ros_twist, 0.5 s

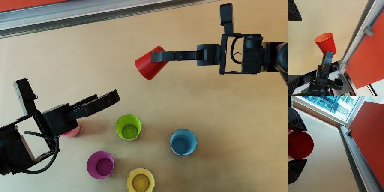R 501 -77 157, 36 85 -38, 36 -50 -79, 63. L 392 70 205, 39 -84 -38, -32 -51 80, 108. Camera 159 38 771, 35 -7 -93, -21 -98 0

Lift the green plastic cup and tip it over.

right_twist: {linear: {x: 0.046, y: -0.004, z: -0.062}, angular: {x: -0.56, y: -0.29, z: 0.30}}
right_gripper: {position: 0.050}
left_twist: {linear: {x: -0.059, y: -0.007, z: -0.044}, angular: {x: 0.58, y: -0.27, z: -0.25}}
left_gripper: {position: 0.108}
